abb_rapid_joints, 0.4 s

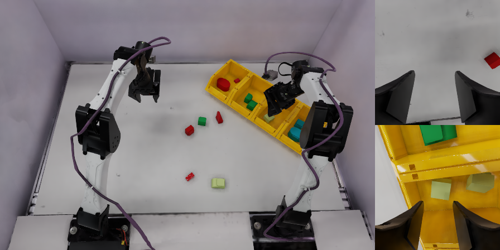R joints -11 123 101 -58 -22 -44, 431 -340 71, 24 34 -91, 60 -79 -14, 41. L joints -17 131 130 -73 1 -14, 451 158 136, 26 -9 -96, -7 -99 8, 60. Camera -149 25 952, 51 -2 -86, -2 -100 1
T_ROB_R: MoveAbsJ [-10.5,122.6,100.7,-57.7,-22.4,-43.9], vmax, fine, tool0;
T_ROB_R: g_MoveTo 41.4;
T_ROB_L: MoveAbsJ [-17.4,130.8,130.4,-73.1,0.9,-13.7], vmax, fine, tool0;
T_ROB_L: g_MoveTo 59.7;

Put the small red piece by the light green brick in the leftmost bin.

T_ROB_R: MoveAbsJ [-0.2,106.8,90.9,-62.5,-17.2,-32.2], vmax, fine, tool0;
T_ROB_R: g_MoveTo 57.0;
T_ROB_L: MoveAbsJ [-15.0,132.8,134.2,-80.2,0.2,-11.2], vmax, fine, tool0;
T_ROB_L: g_MoveTo 60.1;
